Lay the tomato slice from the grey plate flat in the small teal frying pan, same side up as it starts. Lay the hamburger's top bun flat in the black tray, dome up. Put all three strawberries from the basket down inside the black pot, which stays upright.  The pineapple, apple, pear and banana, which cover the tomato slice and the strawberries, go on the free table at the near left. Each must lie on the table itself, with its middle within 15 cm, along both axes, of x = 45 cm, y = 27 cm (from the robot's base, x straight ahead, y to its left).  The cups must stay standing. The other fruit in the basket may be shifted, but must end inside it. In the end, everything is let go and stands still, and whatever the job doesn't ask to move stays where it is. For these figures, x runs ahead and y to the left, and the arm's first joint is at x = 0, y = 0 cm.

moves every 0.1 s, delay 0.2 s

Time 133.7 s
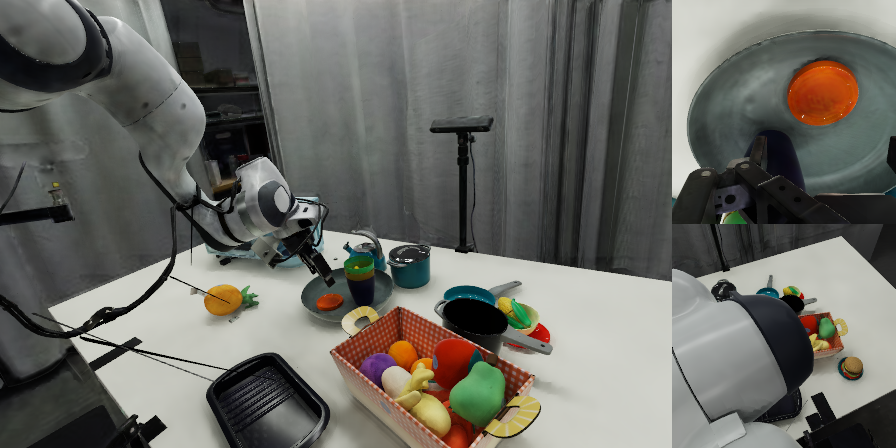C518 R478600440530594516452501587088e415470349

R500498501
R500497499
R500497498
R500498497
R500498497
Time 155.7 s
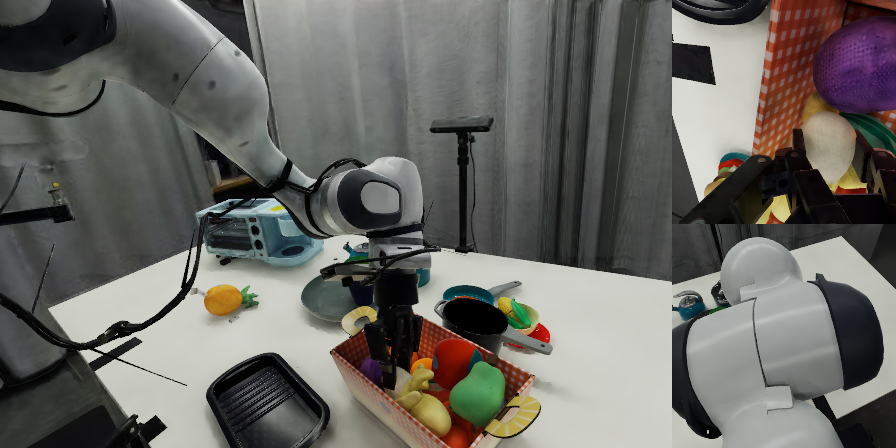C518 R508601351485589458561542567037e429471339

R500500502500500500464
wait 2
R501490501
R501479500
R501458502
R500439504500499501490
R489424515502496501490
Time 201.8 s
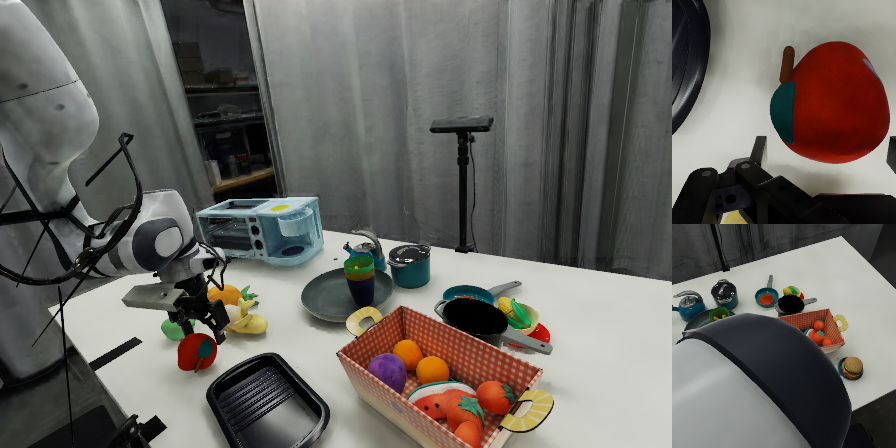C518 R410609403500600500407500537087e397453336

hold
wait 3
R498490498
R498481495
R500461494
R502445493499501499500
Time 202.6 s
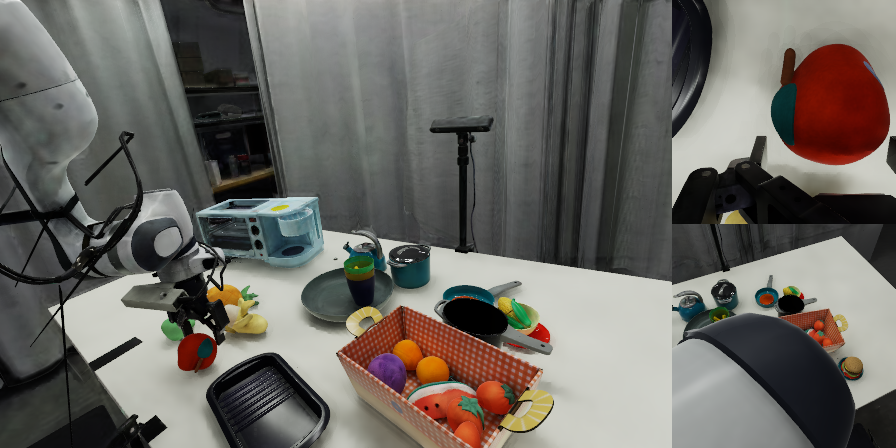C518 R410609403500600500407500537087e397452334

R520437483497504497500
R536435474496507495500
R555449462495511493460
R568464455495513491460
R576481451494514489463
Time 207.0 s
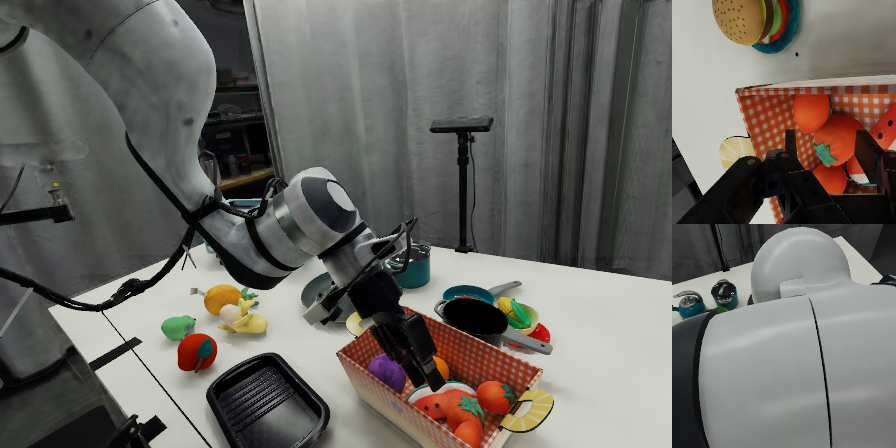C518 R519593340538580454467558574048e423458326

R523537481494496505500
R524538482496497504500
R522535486498498502500
R519531489
R517527491
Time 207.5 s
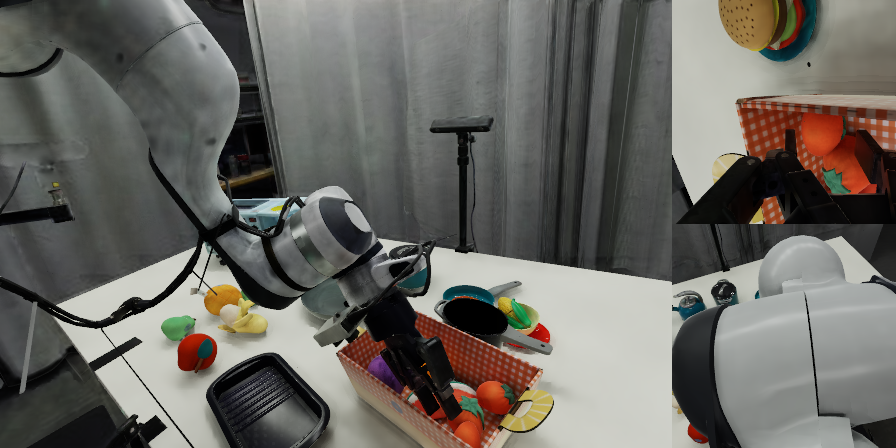C518 R522601334536579451462561570048e428463328

R516524493
R511520494
R507517494
R505513496
R504510498
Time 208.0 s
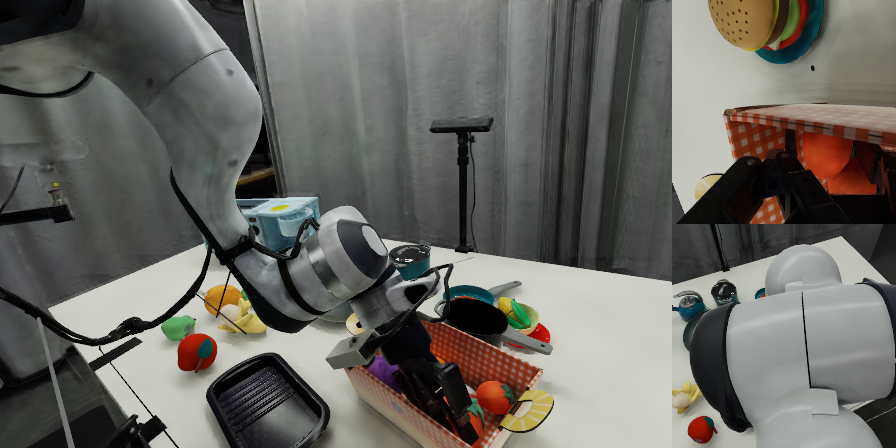C518 R525608330536579450461561569048e433468330

R504508500
R504508500
R504508500
R504508500
R504507500
R504506500
R503504501
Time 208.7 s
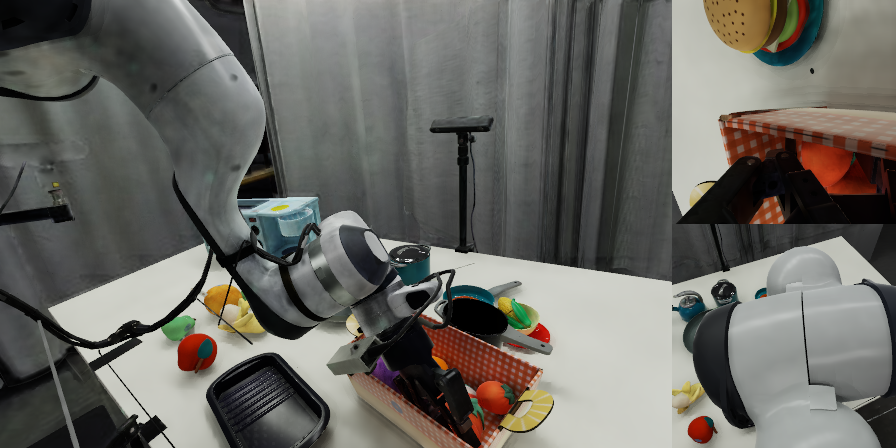C518 R525609329536579450461561569048e434469330

R502502502
R500500502
hold
hold
hold
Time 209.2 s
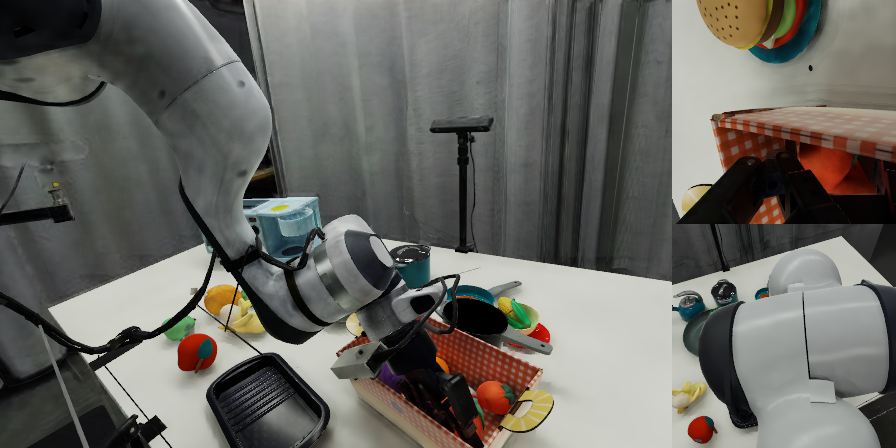C518 R527611329536579451461561569048e435470330

R499499499
R499498499
R499498499
R499498499
R499498499
R499499499500500501460
R499499499500500501460
R499499499500500500460
R499499499500500500464
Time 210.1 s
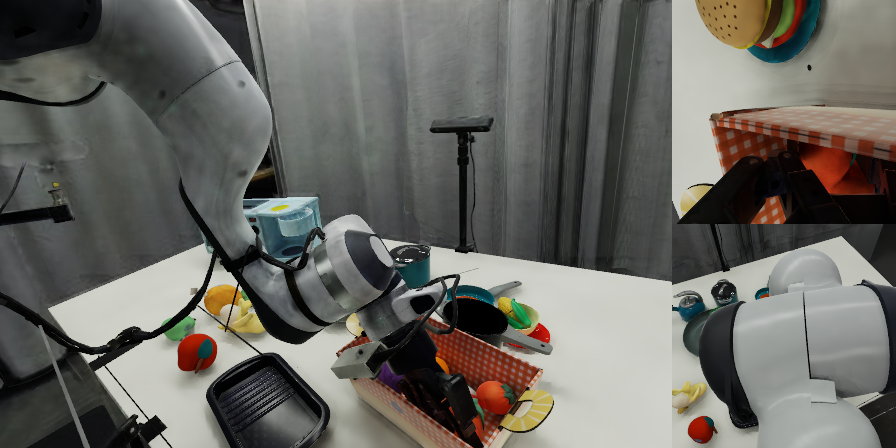C518 R527611329536579451461561569041e435470330

R499499499500500500469
R499499499500500500469
R499499499500500500469
hold
R496490501
R493481504
R493465510
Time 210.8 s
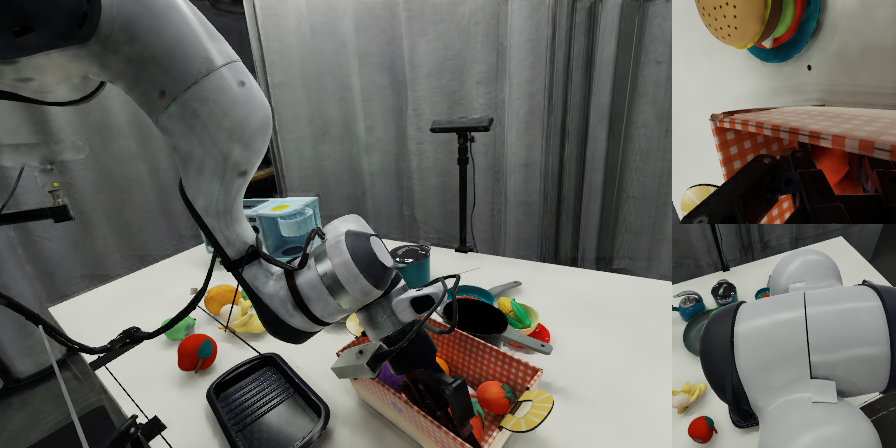C518 R527611329536579451461560569031e435469330

R493451515
R495436523500500503490
R495427529502501505490
R502432542508501509490
R511441554514501513490
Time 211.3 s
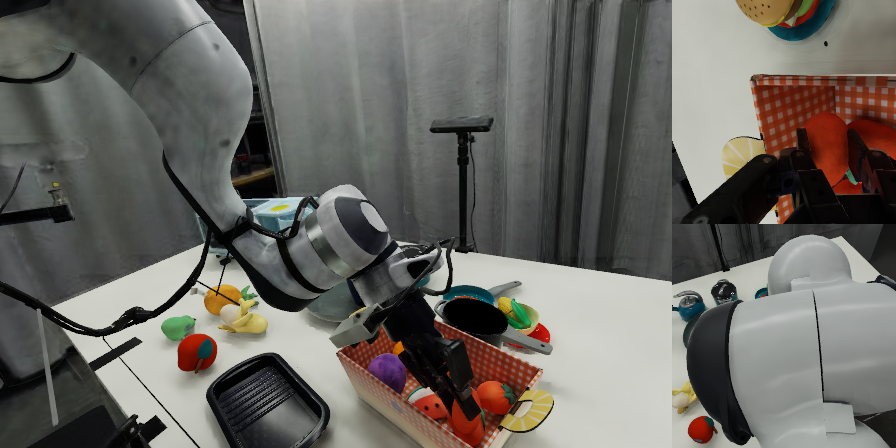C518 R528597334537579452461561569031e430464327

R524461564520502517490
R535480570524502520490
R543499574526502522490
R549513578527501522490
R549525576524501520490
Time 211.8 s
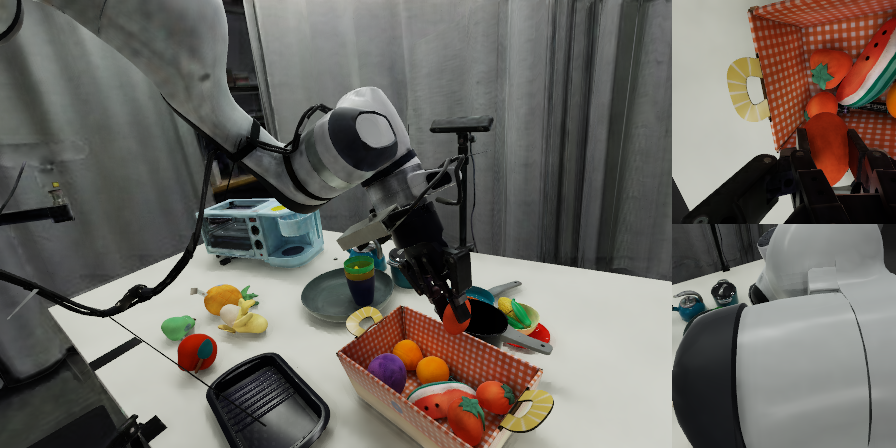C518 R533574354524592470455538581031e427459322

R548531574521501518490
R541534565516500514490
R535534558512500511490
R525533544508499507490
R516530533506499505490
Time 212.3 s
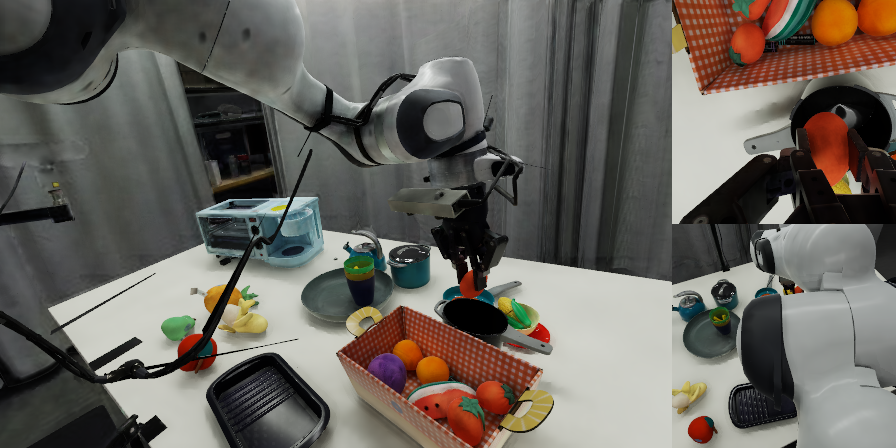C518 R548577375505600493453508588031e442475324

R509523523504499504490
R504516517503499504490
R501511514503499504490
R499509513503499504490
R497509513503499503490
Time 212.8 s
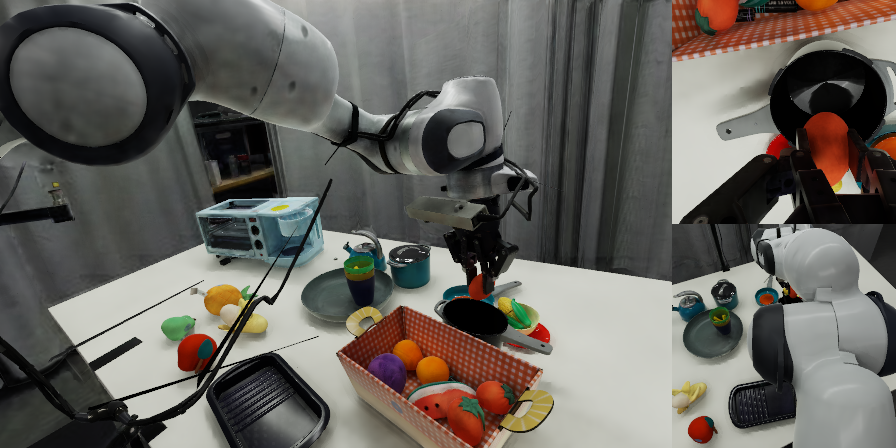C518 R553583381503600497452504588031e449487327

R496510512503499503490
R497510510502500503490
R499507507
R501503504
R501500502
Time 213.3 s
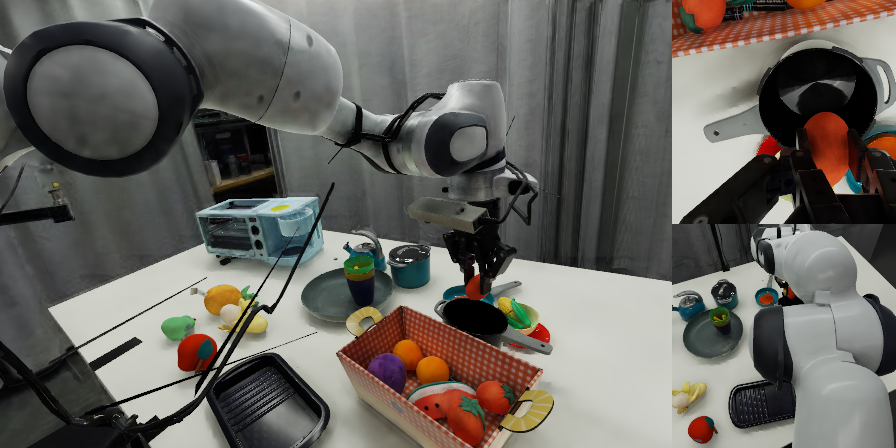C518 R553585384500600499452500588031e450490328

hold
R500498498
R500498497
R500499497
R499499498
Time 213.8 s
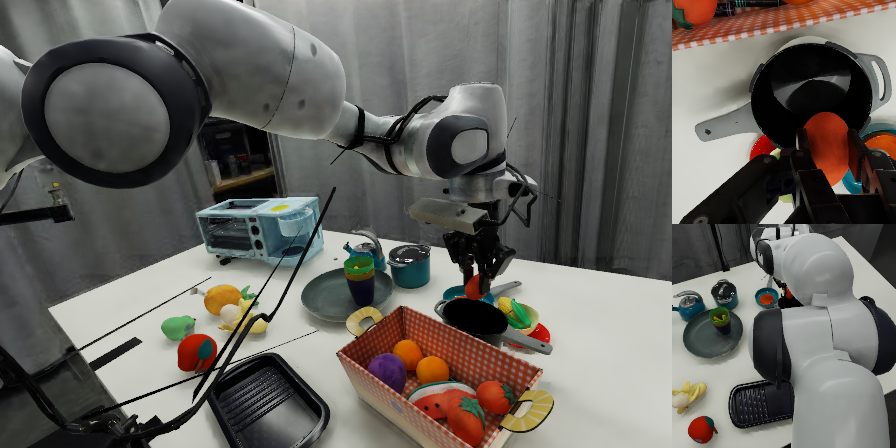C518 R553585385499600500452500588031e451492329

R499499499
R498499499
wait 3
R495506497
R492512495
R487521492
R484527490
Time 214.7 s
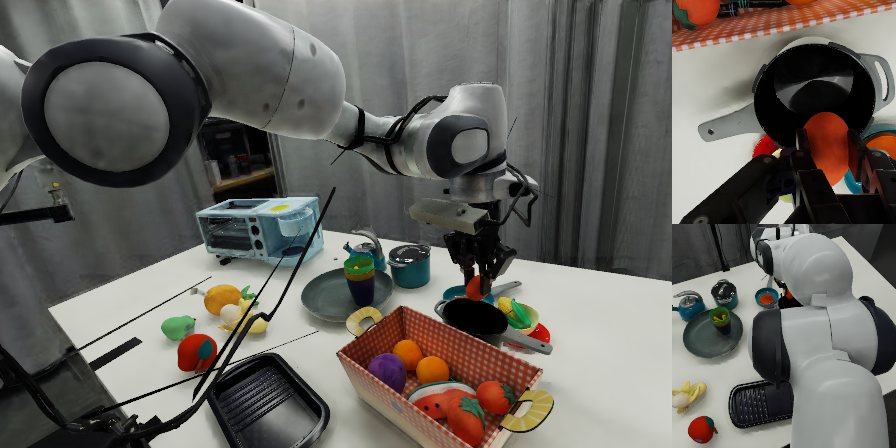C518 R553586385499600499452500588031e451492329

R484534490
R485538490
R488536493
R492533495
R495528498
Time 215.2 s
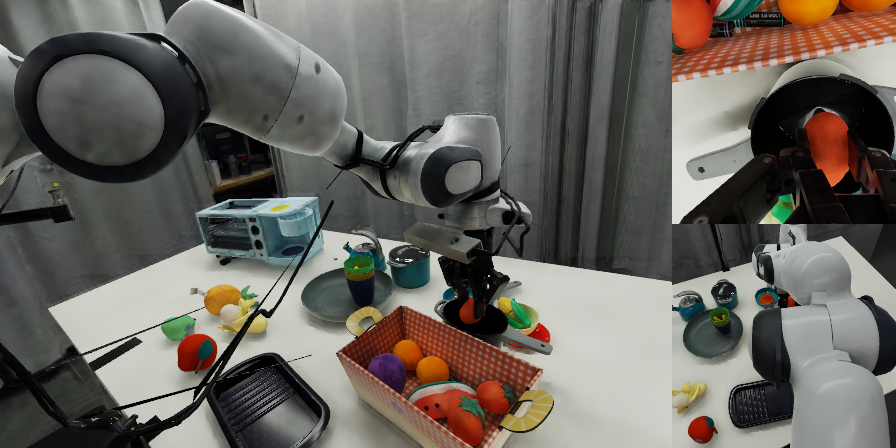C518 R548597382498600498452501588031e450491329

R498525501502500498490
R500520502502500497490
R502515503502500497490
R502510503502500498490
R503506504
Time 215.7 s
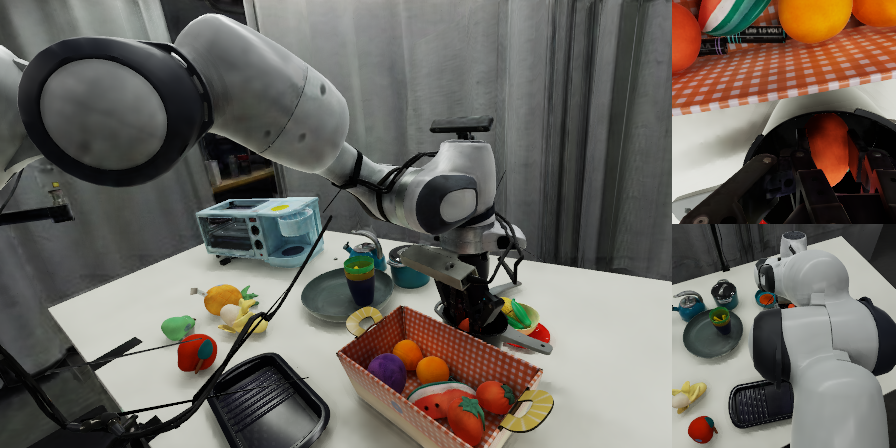C518 R546605380498600498452501588031e451492329

R503505504502500498514
R503505504502500498512
R503505504502500498512
R502505503501500498507
R500504503
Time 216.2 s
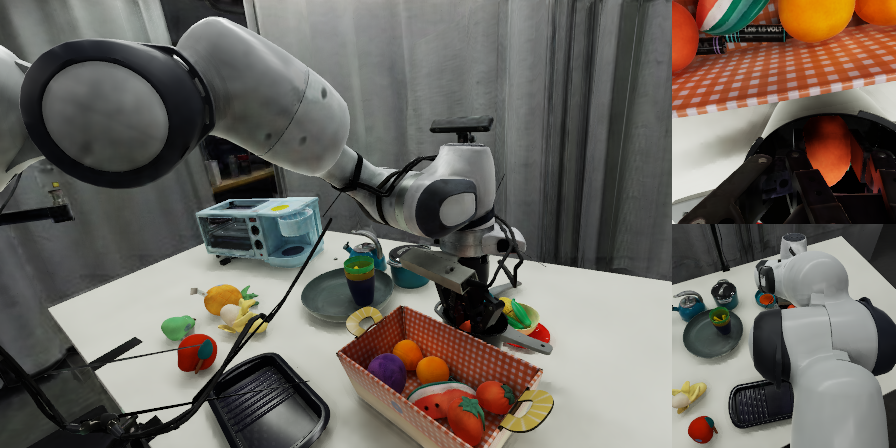C518 R546606380498600498452501588040e451492329

R500503502
hold
hold
hold
hold
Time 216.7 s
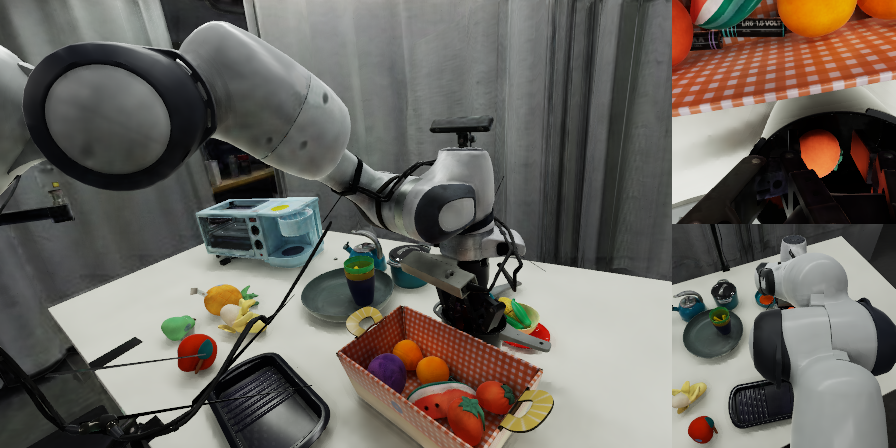C518 R547608381500600499452500588043e451492329

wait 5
R499490499
R498481499
R499462499
R499446498
R489438480498489500500
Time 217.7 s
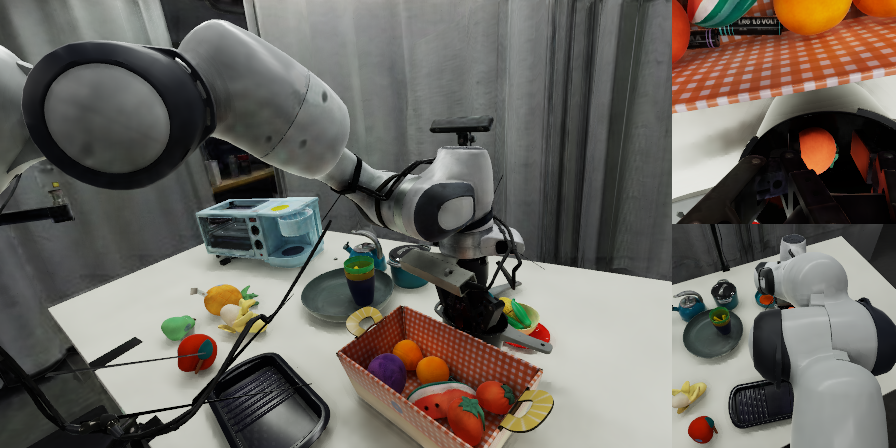C518 R547606381500600500452500588043e450491328

R478435462496478499500
R467451443494466497520
R458466430493459496520
R453482425493456495517
R450492425493454494508
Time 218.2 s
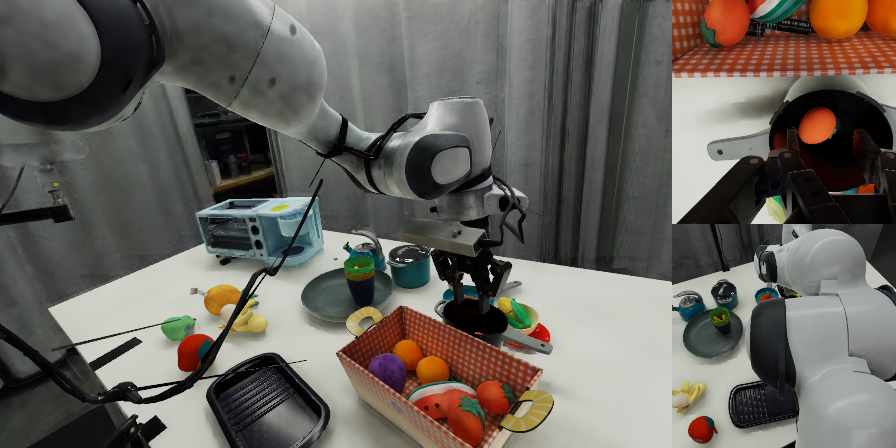C518 R547588375505600498436505577050e445478324

R450500428494457494500
R451503432494459494500
R459509444496468496500
R466513455497476497500
R478512471498485498500
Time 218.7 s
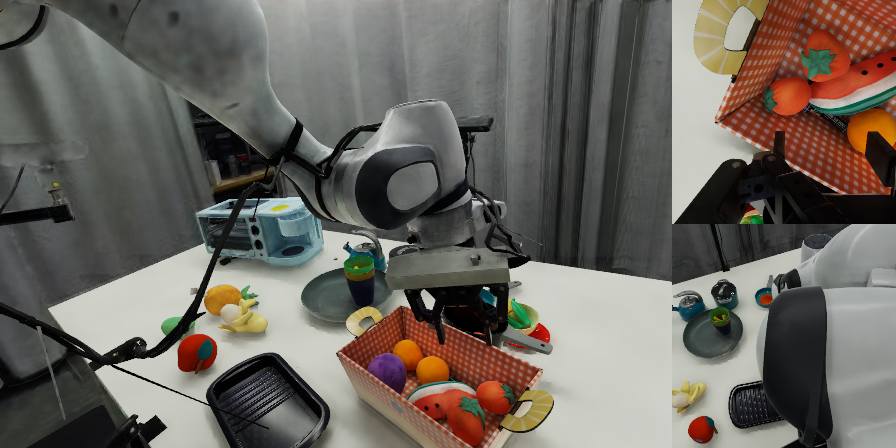C518 R534588350514599496408515535062e435462313

R487511483499491498500
R494505492499494499500
R498500495499496499500
R501496495499497499500
R503495496499497499500
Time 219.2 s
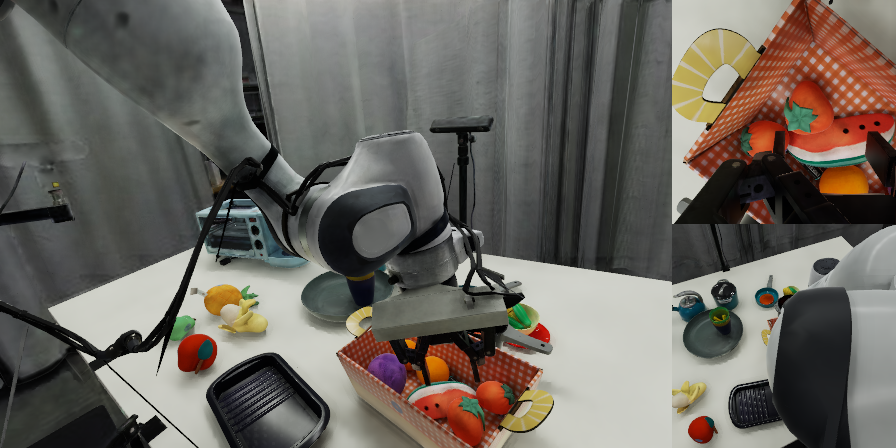C518 R527594342516599496404516522062e432458309

R503495496499497499500
R503495496499497499500
R502495496
R502496496
R501497497
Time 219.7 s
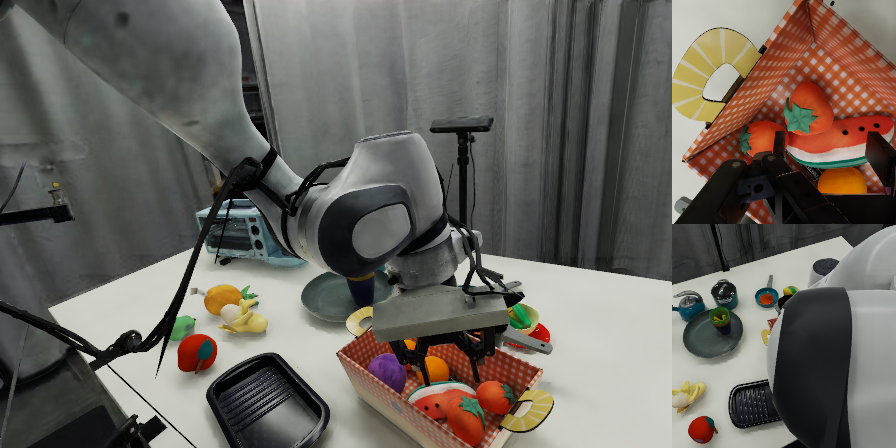C518 R527594342516599496403517520062e432458309

R500499498
hold
R498501500
R498501501
hold
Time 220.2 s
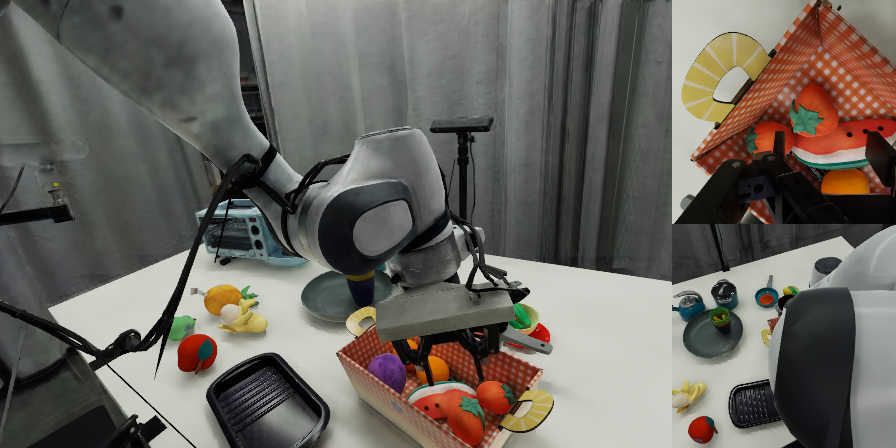C518 R528593341517598496403517519062e431458308

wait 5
R501507500500500498500
R502514500500500495500
R504523500499501493500
R506532500499501492500
R509540501499501494500
R512545502499501496500
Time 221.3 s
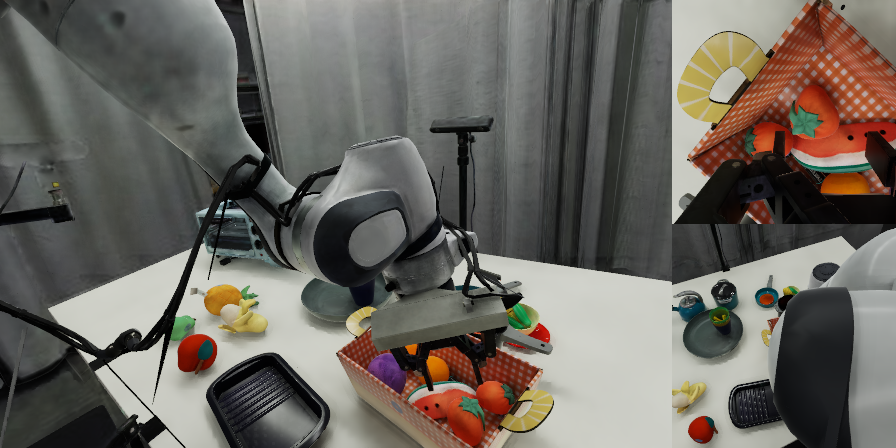C518 R527595340521598496404522517062e432459309

R514543502
R516538501
R519533502
R520529502
R516523502
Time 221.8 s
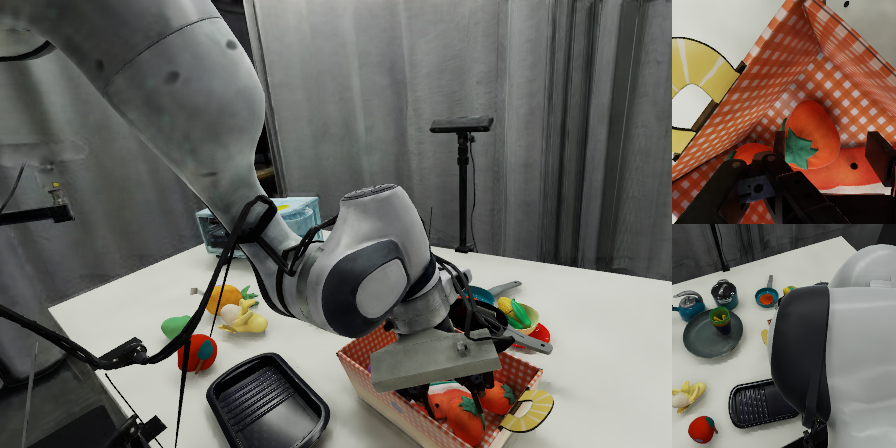C518 R528608340524597496405525517062e438465312

R511519502
R509514502
R508510502
R508508501
R508508501
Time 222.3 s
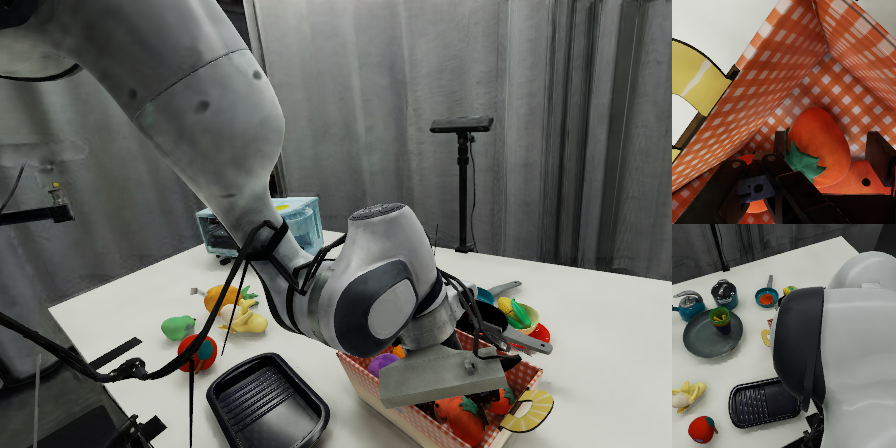C518 R529613340525597496405525517062e441469314

R508508501
R508508500
R508507501
R506506502
R505503502
R503501501
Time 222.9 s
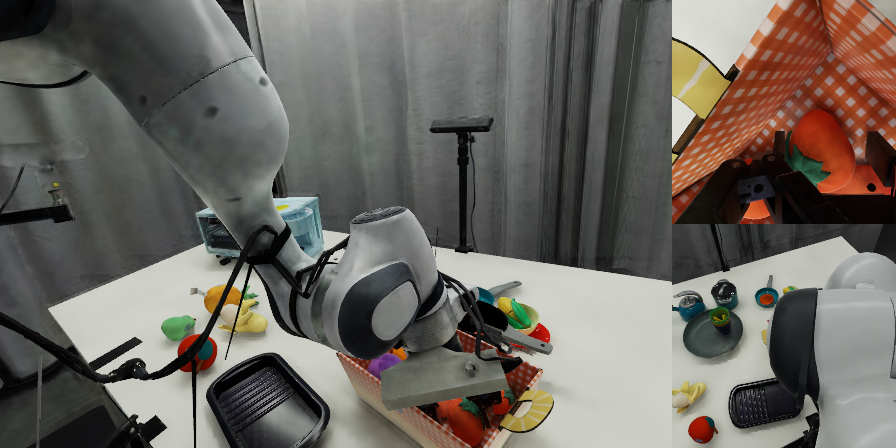C518 R530614340525597495405526518062e442470315

hold
R500498499
R499498499
R498498499
R498498499
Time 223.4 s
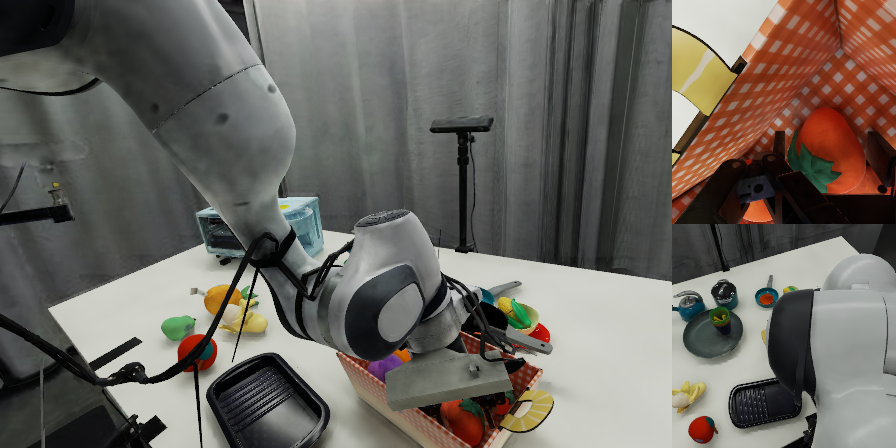C518 R532615341526596494405526518062e443471316

R498498499
R498498499
R498498499
R498498499
R498498499500500500460
R498497499500500500460
R498497499500500500460
R497497499500500500460
R497498499500500501460
R497499499500500501460
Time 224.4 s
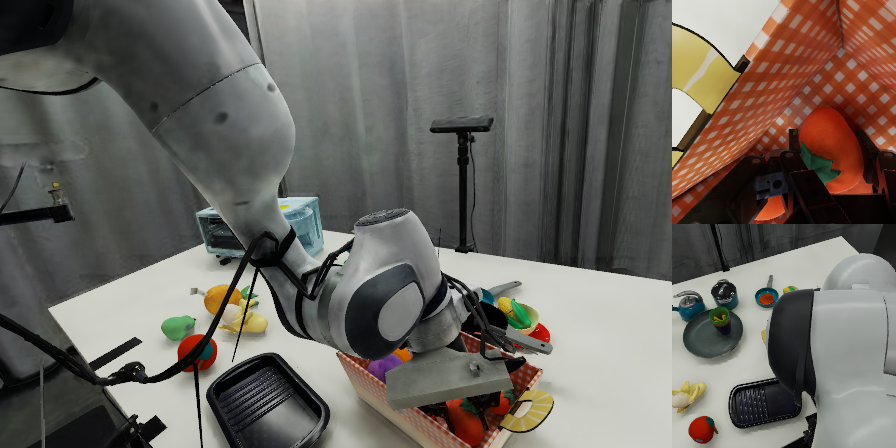C518 R532615341526596494405527518043e443471316

R498500499500500501460
R498500499
hold
hold
hold
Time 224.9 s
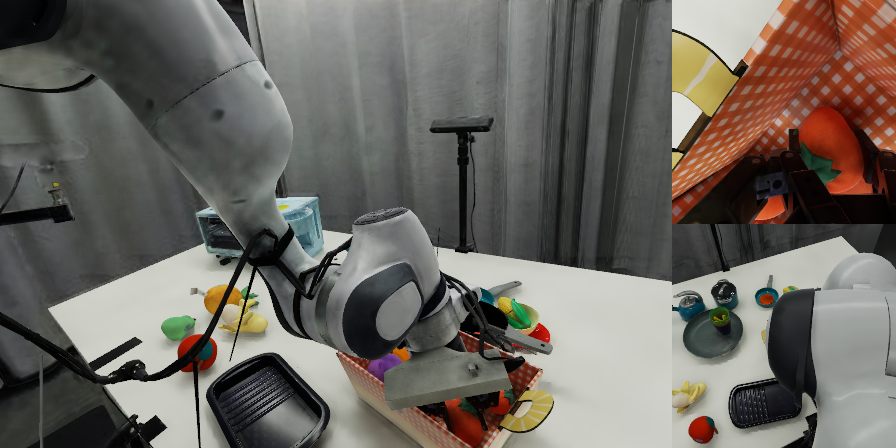C518 R531614340526596494405527518043e442470316

hold
hold
R496490501
R492481502
R491460506
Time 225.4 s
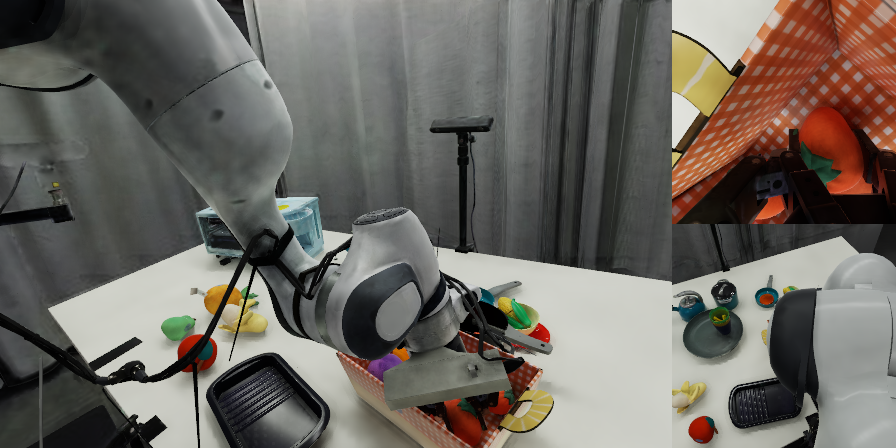C518 R531614340526596495405526518043e442470315

R490443509
R492425515500503502490
R492413520501506503490
R504421537503513507490
R515434553505518510490
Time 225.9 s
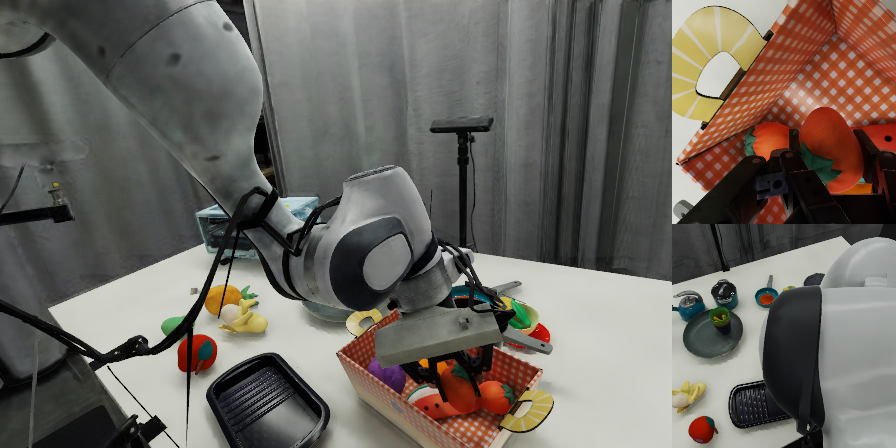C518 R530599344526596494405526519043e435463313

R533461569507523513490
R548485580508527515490
R556509582508526514490
R561525582507524514490
R556537572506519511490
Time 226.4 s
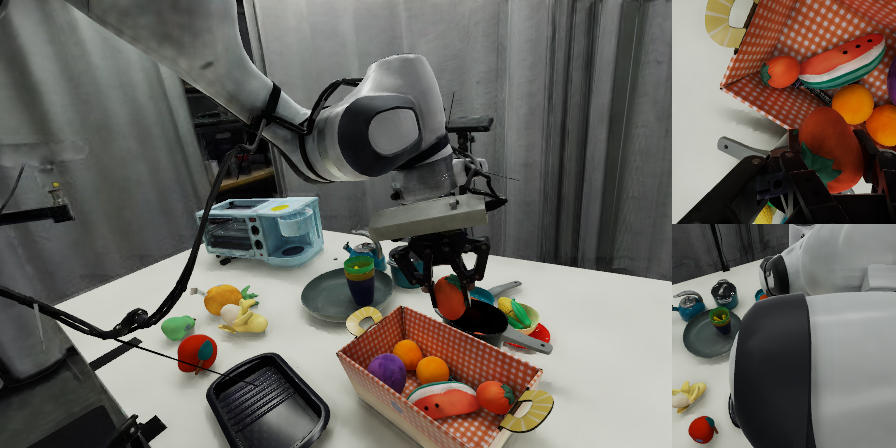C518 R535573361513599494410514541043e430459315

R551539564505515508490
R541534550504510504490
R529531537502507502490
R518523526502504501490
R511516519501503501490
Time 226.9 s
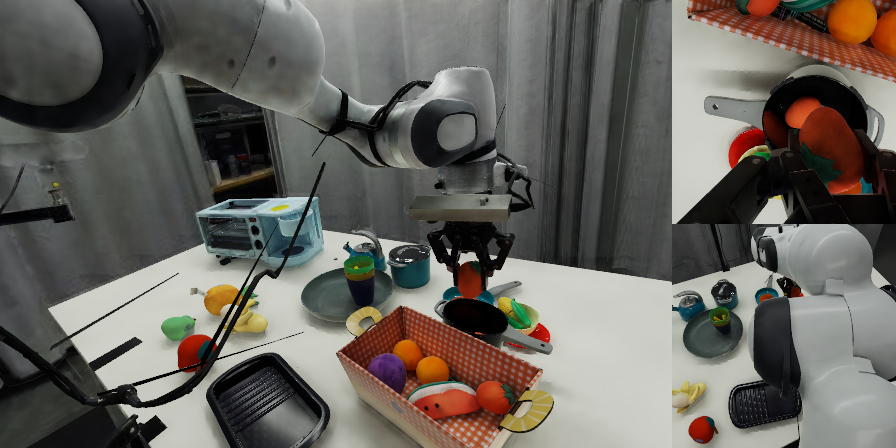C518 R549580380501600498418502557043e446481325

R507511515501503501490
R504508513
R503508513
R502509513
R503509511
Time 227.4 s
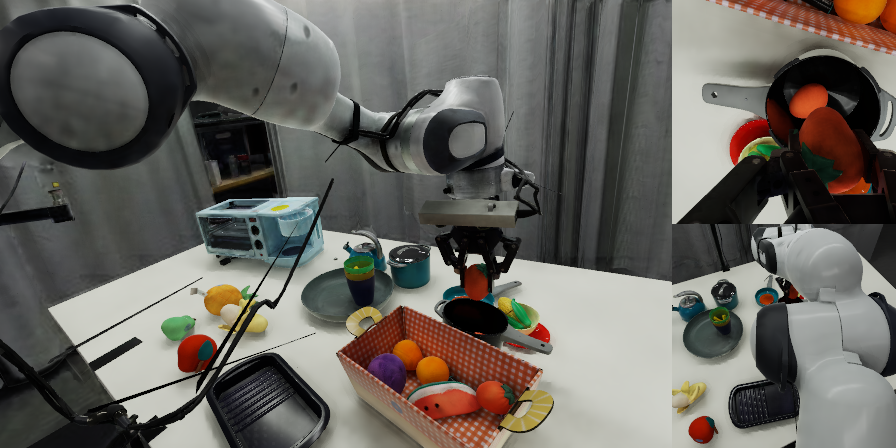C518 R552583382500600499419501559042e450488327

R504506508
R504502504
R503498500
R502496498
R500496497
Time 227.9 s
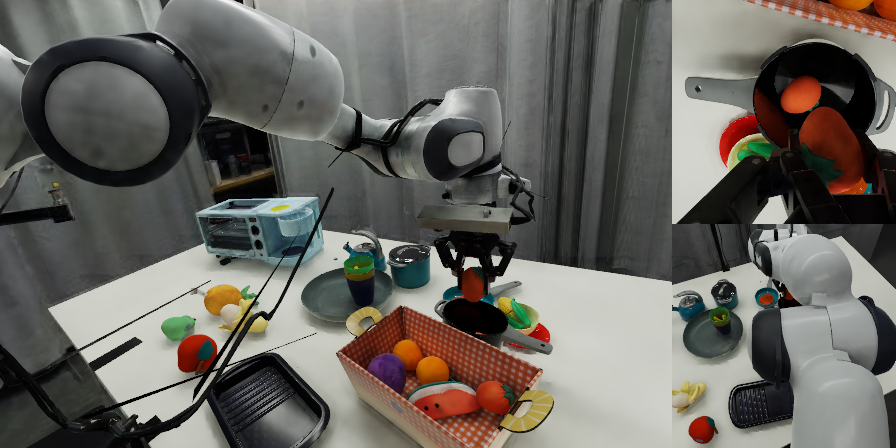C518 R552586386500600499420500560042e450491329

R499498498
R498499499
R497500499
R498500499
R498500499
R498500499
R498500499
R498500499
R498500499
R498500499
R498508498
R499515498
R501526499
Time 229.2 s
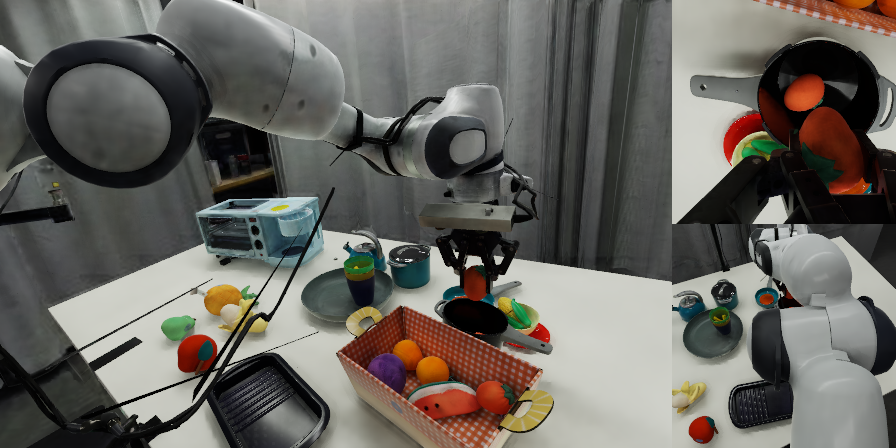C518 R553586386500600499420501560042e451492329

R505535500
R508540502
R510542503
R511538504502499497490
R512533505502499497490
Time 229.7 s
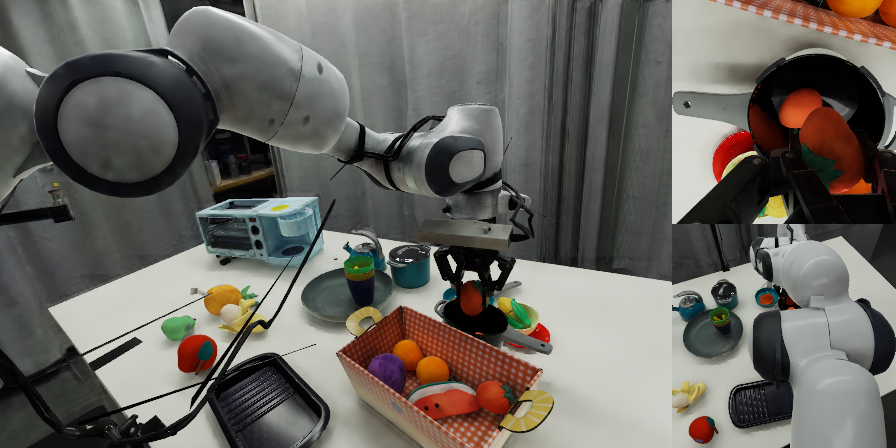C518 R551594385497600498420499560042e451494330

R512523504501499497490
R511515504501499497490
R512508504501499496490
R513504504502499496490
R513503504501499496514
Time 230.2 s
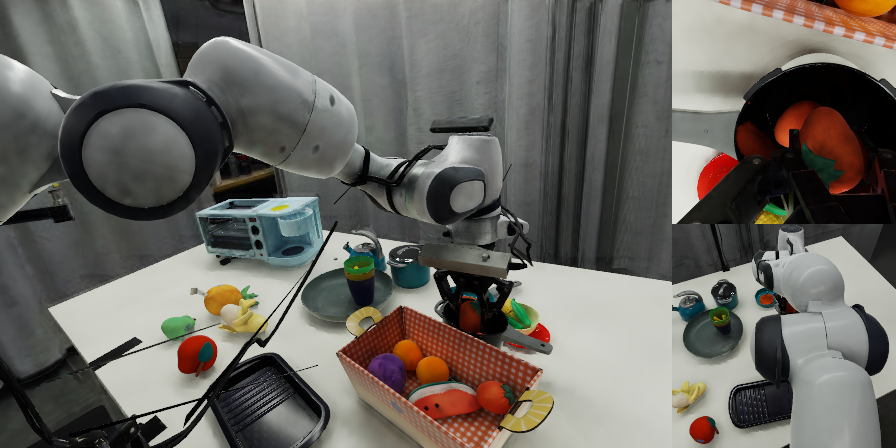C518 R550604385497600498420498560042e453499330

R512503503501499497512
R511503503501499497512
R511503503501499497507
R510504503501499497500
R508504502
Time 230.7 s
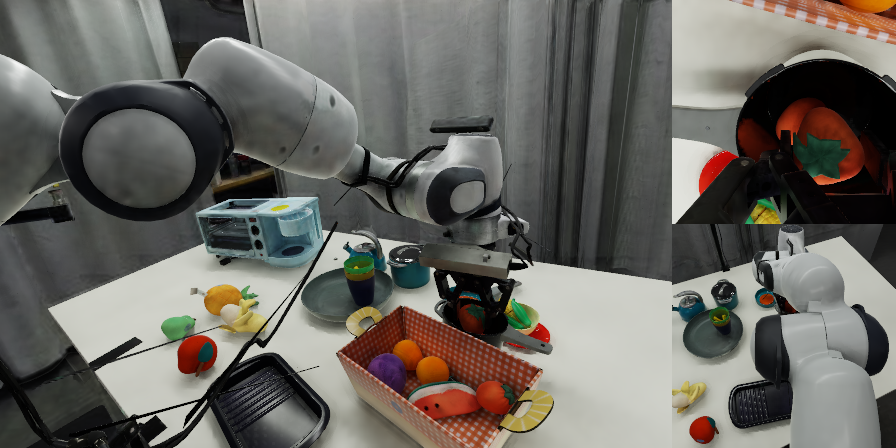C518 R551604385498600499420499560054e453499330

R505504502
R503502501
hold
hold
hold
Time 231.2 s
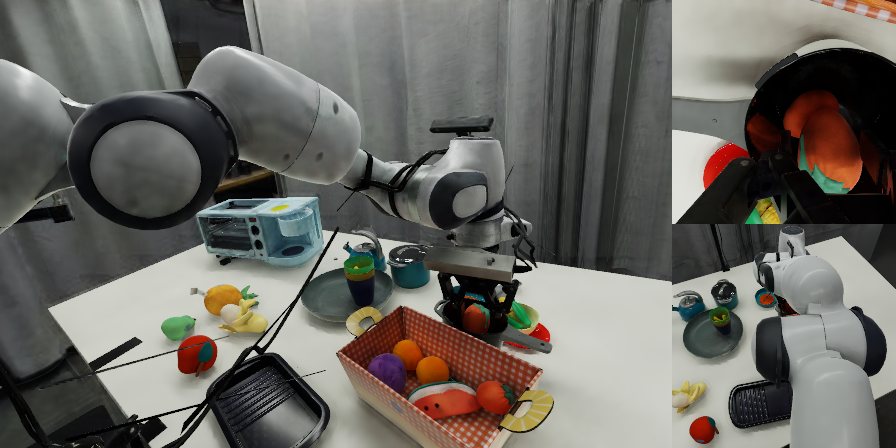C518 R553605385500600500420500560054e453501330

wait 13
R495490497
R492480496
R490460492499501500500
R487443489499502499500
R480444475497511494500
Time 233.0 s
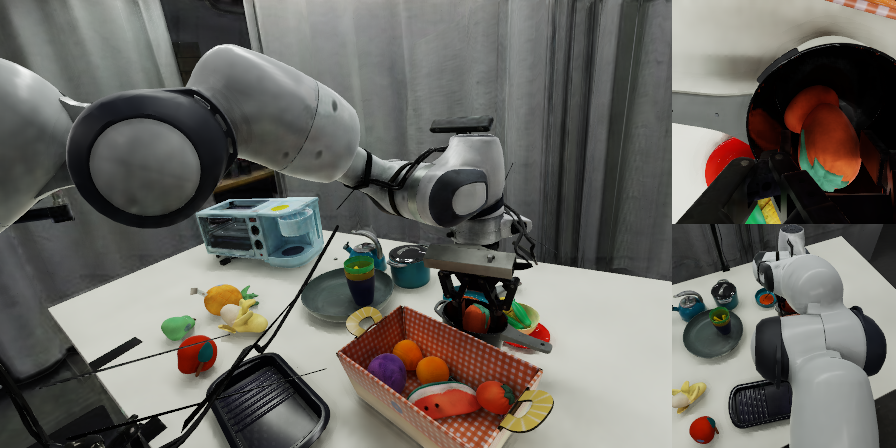C518 R554603386501600500420501560054e453499330

R476457471497513493500
R466465457496522486500
R459479448495529480493
R452486440495535476493
R444495436495537475495
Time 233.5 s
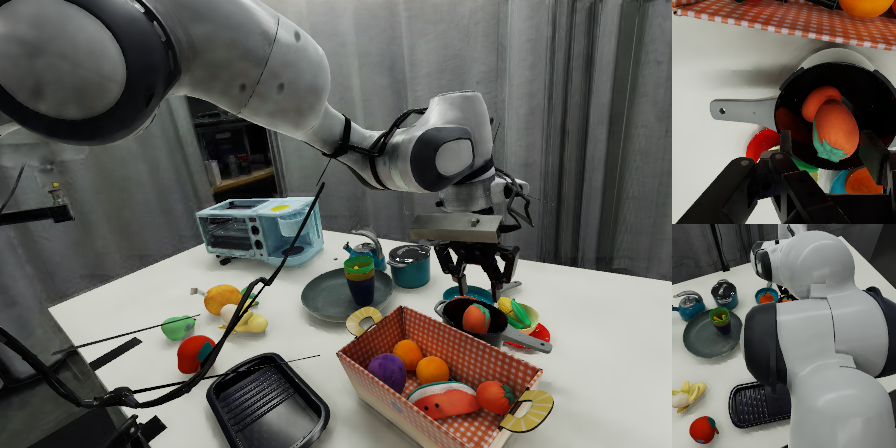C518 R552586379512599496429511570053e445482328

R437504434496537476500
R445514444499530480500
R456520456501523485500
R472520473503514491500
R485519486503507495500
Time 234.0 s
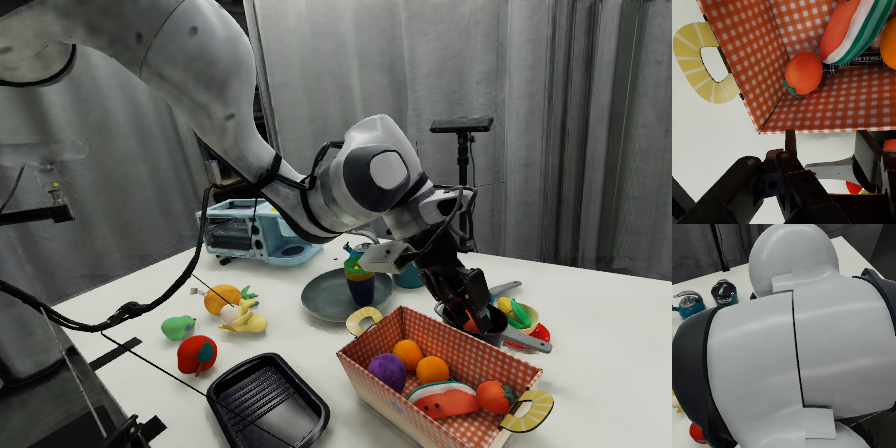C518 R540585356536590476472535589048e428464330

R494511496503503498500
R498505501502501498500
R500502504
R501502505
R500503505
